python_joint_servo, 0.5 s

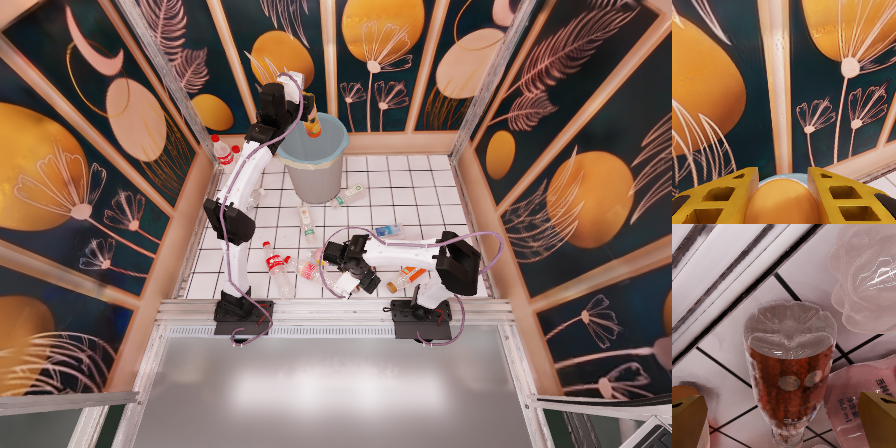R joints 71 85 55 -62 4 -71, 95 -96 77, 6 -7 -100, 64 77 -2, 83. L joints -21 121 135 -20 0 1, 575 75 443, 92 -36 -12, -37 -93 -4, 27. Camera -211 -42 954, 51 3 -86, 0 -100 -3
right.servo_j([1.233, 1.487, 0.960, -1.086, 0.075, -1.238])
right.gripper.move(0.083)
left.servo_j([-0.368, 2.106, 2.356, -0.357, -0.004, 0.026])
left.gripper.move(0.027)

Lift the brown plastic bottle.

right.servo_j([1.206, 1.576, 0.819, -0.812, 0.069, -1.257])
left.servo_j([-0.362, 2.187, 2.382, -0.631, 0.019, 0.042])
left.gripper.move(0.022)
